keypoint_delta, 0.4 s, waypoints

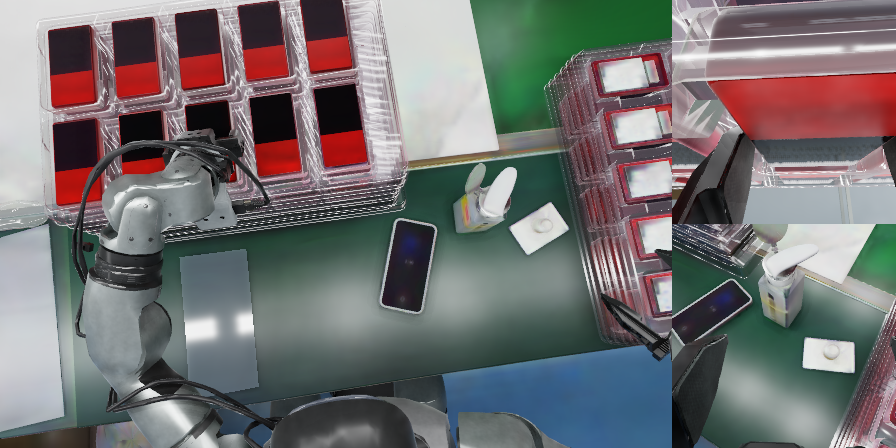R 359 595 39, -49 57 65, 81 2 59, 82. L -165 624 222, -9 80 60, -99 -1 -14, 59. Camera 864, 0 99 17, 100 0 0

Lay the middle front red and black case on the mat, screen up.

R500500500 L501493501540500504459500493
